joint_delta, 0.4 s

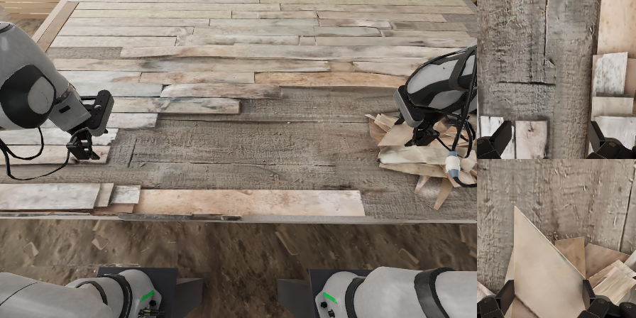R joints -19 9 -6 -132 -4 143 -115, 477 -540 109, 0 -6 -100, 100 6 0, 81. L joints -11 -11 27 -150 11 138 94, 402 419 142, -3 2 -100, -100 -3 3, 90. Camera 72 4 706, 46 0 -89, 1 -100 0

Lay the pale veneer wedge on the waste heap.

R427611484584534533373487
